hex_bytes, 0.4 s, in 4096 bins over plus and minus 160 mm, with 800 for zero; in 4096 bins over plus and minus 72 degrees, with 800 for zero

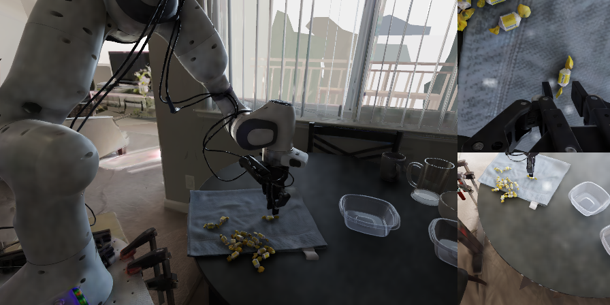R 145 496 696, 0 100 -1, -37 1 93, 28. Camera 557, 0 40 92, 100 0 0

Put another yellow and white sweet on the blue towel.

A6F5C47F97FD7FE48EAF9
